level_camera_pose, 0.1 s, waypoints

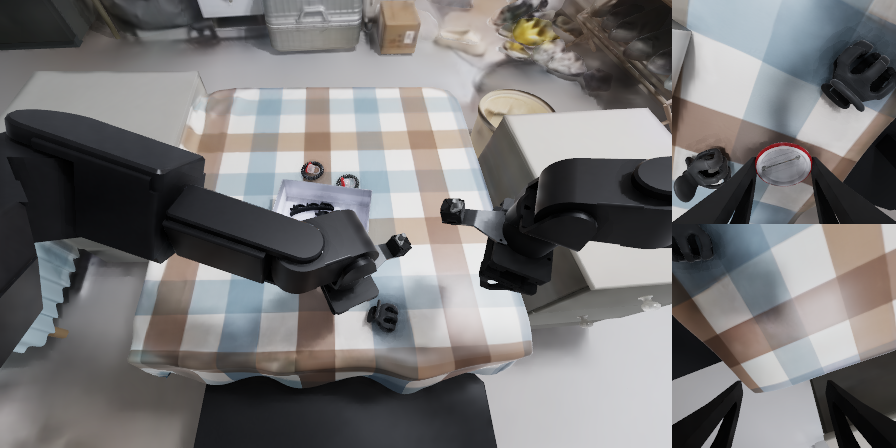R 234 415 167, 0 100 0, 41 0 91, 65. L 9 480 148, -2 100 -1, 42 0 -91, 42. Base. Camera 545, 0 87 49, 100 0 0
R559604292500600500541500591065 L502620287498600499542500409042 B500500500

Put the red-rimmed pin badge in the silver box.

R558604292500600500540500591067 L497613298500600499567500426021
